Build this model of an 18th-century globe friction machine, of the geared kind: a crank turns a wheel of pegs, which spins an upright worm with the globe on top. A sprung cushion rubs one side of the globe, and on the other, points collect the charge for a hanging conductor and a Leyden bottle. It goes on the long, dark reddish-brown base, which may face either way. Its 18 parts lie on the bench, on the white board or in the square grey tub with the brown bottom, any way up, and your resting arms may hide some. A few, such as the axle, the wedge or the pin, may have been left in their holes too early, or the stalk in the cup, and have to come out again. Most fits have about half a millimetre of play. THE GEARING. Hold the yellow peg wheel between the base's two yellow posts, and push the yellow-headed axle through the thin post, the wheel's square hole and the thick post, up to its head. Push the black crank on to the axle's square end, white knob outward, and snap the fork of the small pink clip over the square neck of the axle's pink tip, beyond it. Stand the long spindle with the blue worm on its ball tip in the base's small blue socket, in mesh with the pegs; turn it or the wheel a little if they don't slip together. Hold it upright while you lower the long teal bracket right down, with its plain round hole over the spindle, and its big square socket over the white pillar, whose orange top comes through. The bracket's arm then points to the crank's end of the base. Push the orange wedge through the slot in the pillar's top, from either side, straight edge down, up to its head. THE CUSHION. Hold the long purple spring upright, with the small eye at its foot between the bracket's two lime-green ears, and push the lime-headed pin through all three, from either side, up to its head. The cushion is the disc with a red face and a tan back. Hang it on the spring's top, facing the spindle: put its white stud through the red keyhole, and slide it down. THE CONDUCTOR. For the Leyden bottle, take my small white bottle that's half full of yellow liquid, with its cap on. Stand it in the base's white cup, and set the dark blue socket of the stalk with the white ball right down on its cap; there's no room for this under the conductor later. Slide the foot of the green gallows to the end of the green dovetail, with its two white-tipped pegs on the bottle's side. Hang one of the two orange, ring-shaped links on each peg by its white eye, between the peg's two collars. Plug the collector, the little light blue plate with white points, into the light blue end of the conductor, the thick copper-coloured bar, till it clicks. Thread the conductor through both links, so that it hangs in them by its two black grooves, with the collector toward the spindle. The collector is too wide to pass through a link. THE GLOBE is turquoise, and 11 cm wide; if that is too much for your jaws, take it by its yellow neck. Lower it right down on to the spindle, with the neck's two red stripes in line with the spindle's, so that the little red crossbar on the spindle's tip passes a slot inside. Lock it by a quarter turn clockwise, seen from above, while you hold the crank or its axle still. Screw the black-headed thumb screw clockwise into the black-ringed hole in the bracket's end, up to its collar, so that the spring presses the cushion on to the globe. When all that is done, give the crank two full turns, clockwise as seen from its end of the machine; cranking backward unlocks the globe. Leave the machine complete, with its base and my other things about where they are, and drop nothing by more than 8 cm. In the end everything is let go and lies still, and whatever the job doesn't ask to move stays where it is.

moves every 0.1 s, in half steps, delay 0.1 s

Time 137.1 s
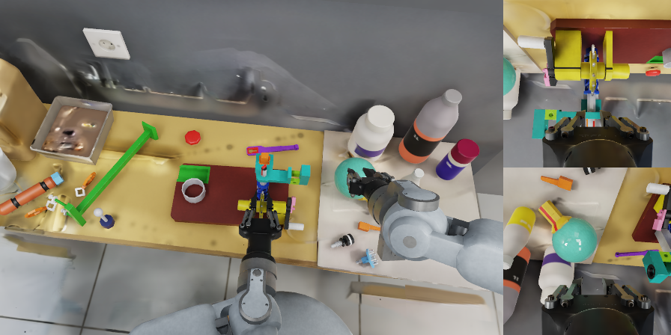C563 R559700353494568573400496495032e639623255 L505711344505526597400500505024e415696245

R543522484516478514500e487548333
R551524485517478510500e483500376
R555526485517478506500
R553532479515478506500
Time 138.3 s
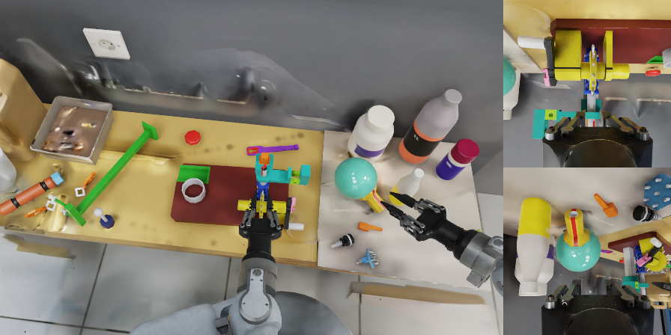C563 R579714340433531568429500430032e637632221 L505711344505526597400500505024e415696245

R538556471510468489500
R530556476504468484500
R523558479500470484500
R512534489499482490500e498528516
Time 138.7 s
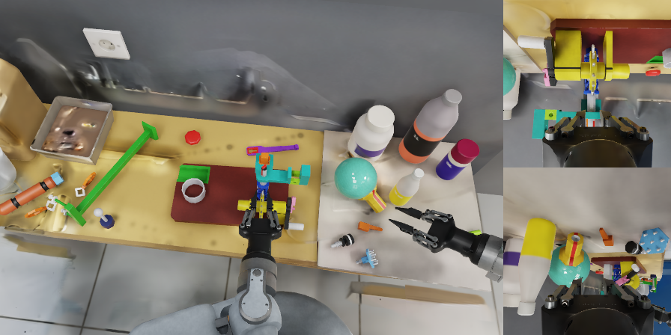C563 R583723334423534553446508416032e639632231 L505711344505526597400500505024e415696245

R507532493493484489500e496532501
R500526498493484489500
R500524502496484487500
R494524497491486491500e497514520
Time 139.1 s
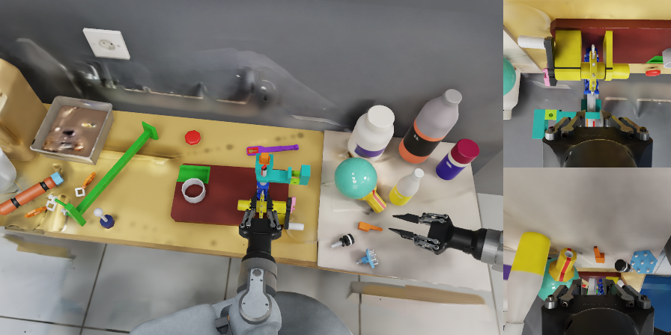C563 R584730332420543541458509410032e639635236 L505711344505526597400500505024e415696245

R494522497489488490500e497522510
R493510507495492493500
R493506505495494495500
R498508502495496495500
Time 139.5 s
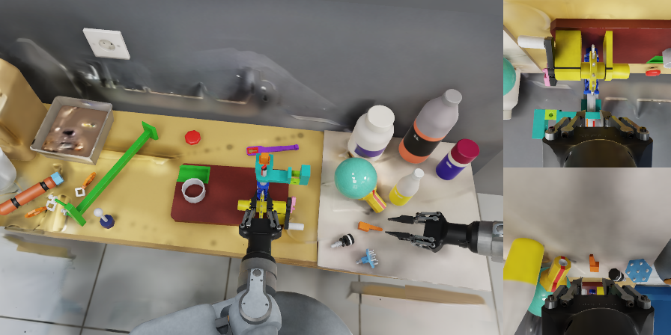C563 R582734331419550532466505406032e639637239 L505711344505526597400500505024e415696245

R498508502495496495500e496520497
R496508501493494495500e494524497
R491502509494496497500
R493504507495496495500
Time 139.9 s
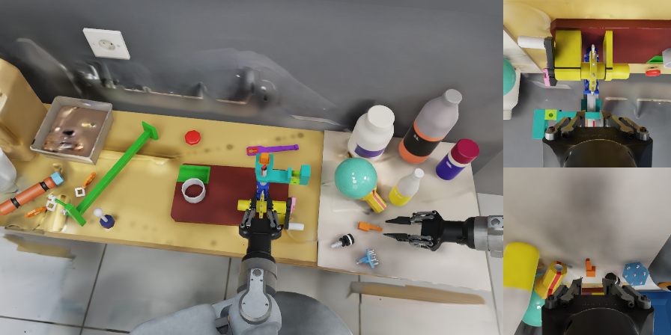C563 R581736331420554526470501405032e639639241 L505711344505526597400500505024e415696245

R498504502
hold
hold
hold
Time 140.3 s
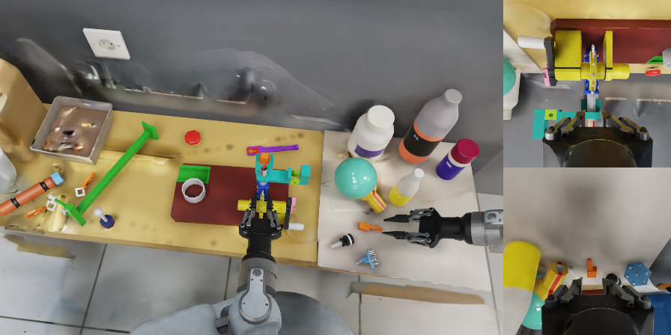C563 R581736331421556524471500404032e638639243 L505711344505526597400500505024e415696245

R488510502500500502500
R475520505
R471524508501500504500
R470520510e482560485
R481512507e485554480
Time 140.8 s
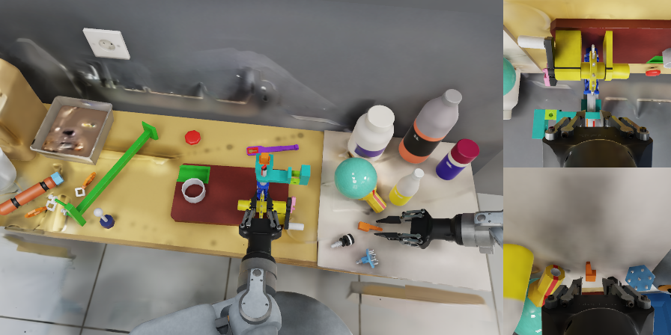C563 R577741332420555523472499404032e637644243 L505711344505526597400500505024e415696245

R482502512
R484504512
R483508508
R487506504e488532488
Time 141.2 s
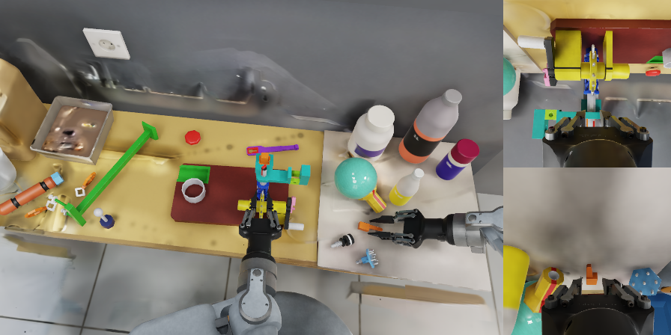C563 R573743333420555523472500404032e635652241 L505711344505526597400500505024e415696245

R492504503e486534486
R491500509
R491500507
R489504505
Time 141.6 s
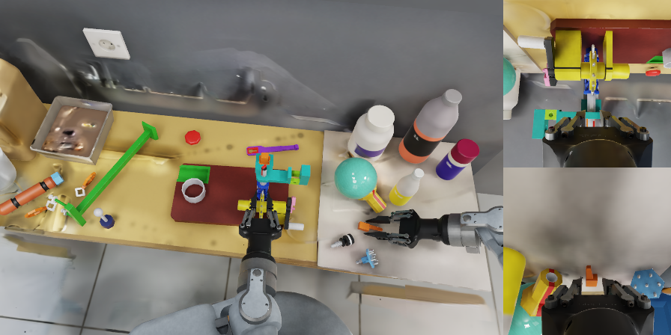C563 R572744333420555523472500404032e633656239 L505711344505526597400500505024e415696245

R488506502
R490504503
R494502503500500500468e493516495
R496502501500500500468e493514495
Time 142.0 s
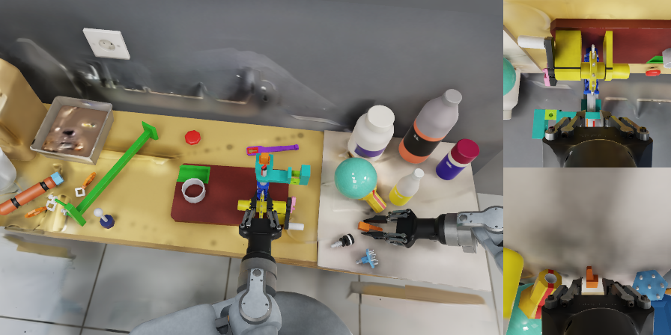C563 R570745334420555523472500404027e633657240 L505711344505526597400500505024e415696245

R497498504502500502480
R498498502502500502483
R500500502500500500483
R500500502500500500483
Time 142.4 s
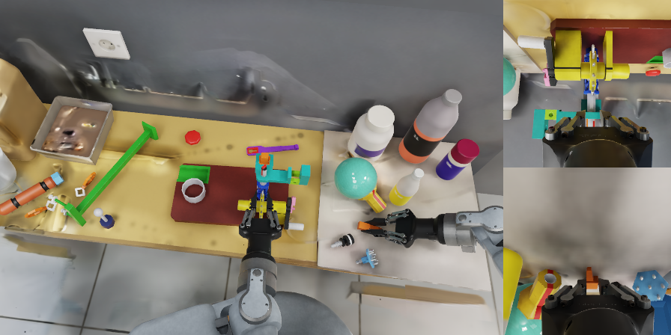C563 R570745334419554523472500404019e632658239 L505711344505526597400500505024e415696245

hold
hold
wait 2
R498484498495504505490 L499498494499508504500
R496470497490508511490 L500496488499516506500
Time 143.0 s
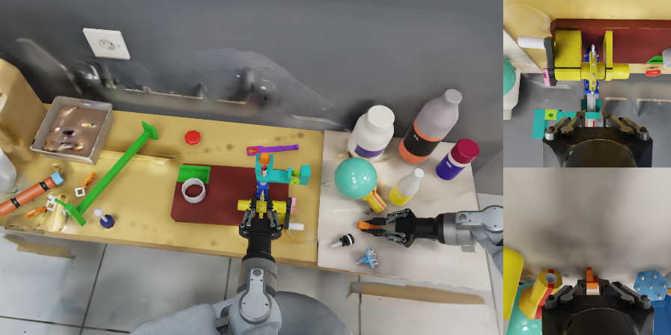C563 R570744334419554523472499404019e632658239 L505711344506526596400500506024e414695245

R491450495488510516490 L494492485499522510500
R485434492485510520490 L494488483498526512500
R491456493490506511490 L493488491499516508500
R487458490493504509490 L495486493499514506506
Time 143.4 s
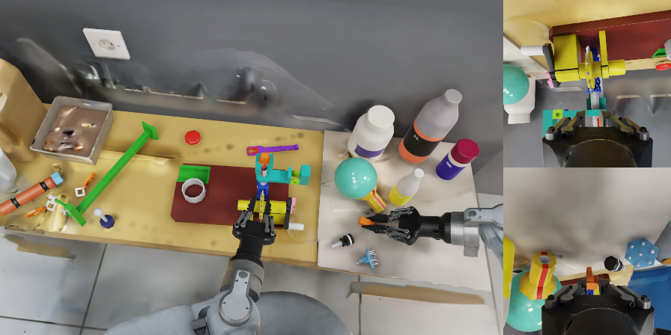C563 R568734333415546525466487407019e633656236 L505710341519528594402494521024e404689245

R478442485490506515490 L499484490499522508506
R474432480490506517490 L489482492501522510500
R482458485492504511490 L490486497501514506500e469474494
R478460483492502511490e508478489 L493486495499514506500
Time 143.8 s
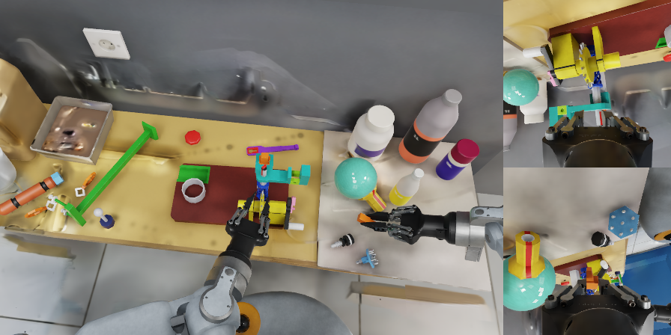C563 R564723331412539526463476410019e634652232 L505706340531529590407488535029e394681245

R470446480490504515490e508472485 L493480495499520508500
R467440477490502513490 L486472498501522510500
R476462483495502507490 L488480502503512506500
R474462482495502509490 L490478503501512506500
